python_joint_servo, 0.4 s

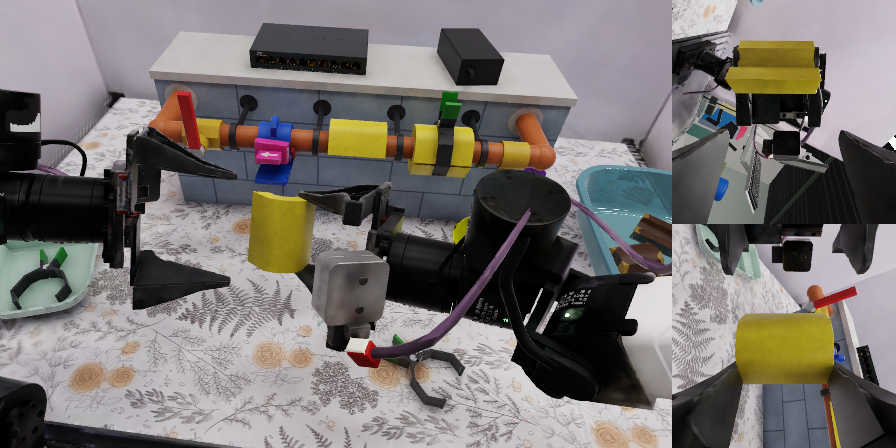R joints 58 73 28 42 -20 -62, 186 54 213, 20 98 -7, 49 -4 87, 70. L joints -4 40 28 -20 64 -88, 157 125 241, 31 -92 -23, 50 -4 86, 92. Camera -113 2 519, 72 5 -69, 11 -99 4
right.servo_j([1.015, 1.277, 0.488, 0.727, -0.355, -1.075])
right.gripper.move(0.070)
left.servo_j([-0.073, 0.700, 0.493, -0.347, 1.117, -1.542])
left.gripper.move(0.092)

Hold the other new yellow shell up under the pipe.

right.servo_j([1.009, 1.278, 0.483, 0.732, -0.370, -1.072])
right.gripper.move(0.029)
left.gripper.move(0.093)
